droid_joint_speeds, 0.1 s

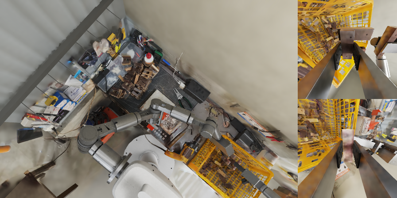R joints 150 -53 -89 -102 95 127 -127, 392 -344 337, 16 61 -78, -5 79 61, 19. L joints -148 -116 160 -61 -73 59 -57, 406 -274 282, -21 -73 -65, -17 -62 76, 21. Camera 235 189 1533, 12 10 -99, 62 -78 0

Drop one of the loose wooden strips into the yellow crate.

[0.00, 0.00, 0.00, 0.00, 0.00, 0.00, 0.00, 0.61, 0.00, 0.00, 0.00, 0.00, 0.00, 0.00, 0.00, 1.00]
